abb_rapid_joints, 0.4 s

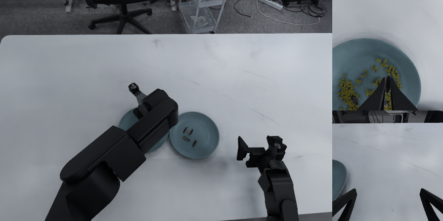R joints 7 12 -8 -105 -14 3 32, 425 -303 72, 92 -3 -38, -3 -100 0, 99. L joints 54 1 -63 56 57 85 -64, 544 59 41, 20 16 -97, 61 -80 -1, 8. Camera 203 55 755, 45 -8 -89, -7 -100 6
T_ROB_R: MoveAbsJ [7.0,11.9,-8.4,-104.9,-13.7,3.1,31.8], vmax, fine, tool0;
T_ROB_R: g_MoveTo 99.2;
T_ROB_L: MoveAbsJ [53.7,1.0,-62.6,55.7,57.0,85.3,-63.6], vmax, fine, tool0;
T_ROB_L: g_MoveTo 7.8;

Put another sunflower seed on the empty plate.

T_ROB_L: MoveAbsJ [54.3,0.3,-67.2,59.4,57.1,82.8,-66.5], vmax, fine, tool0;
T_ROB_L: g_MoveTo 6.1;
